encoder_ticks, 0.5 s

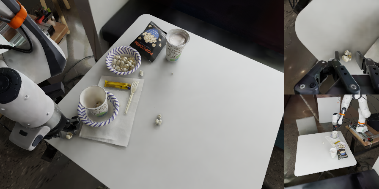R joints -8 21 -9 -147 15 167 16, 410 -149 20, 0 0 -100, 74 68 0, 40. Camera 712 -207 653, -17 42 -89, 92 38 1
1959,2290,1947,377,2223,3952,2229,40

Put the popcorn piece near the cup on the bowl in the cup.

1958,2300,1948,385,2225,3955,2228,40
